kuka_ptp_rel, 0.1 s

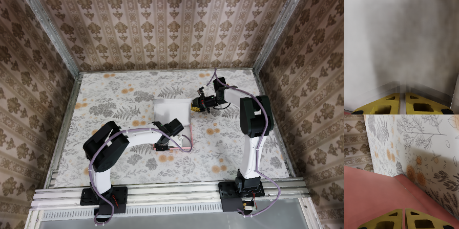R joints 7 121 81 -35 -63 19, 404 -107 93, 1 90 -44, -5 -44 -90, 0. L joints -53 107 63 -36 -15 39, 246 45 14, 29 2 -96, -96 2 -29, 0. Camera -146 25 935, 52 -3 -86, -5 -100 1

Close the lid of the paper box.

R: PTP_REL {A1 0.05, A2 -2.01, A3 -1.84, A4 -0.23, A5 -0.02, A6 -0.09}
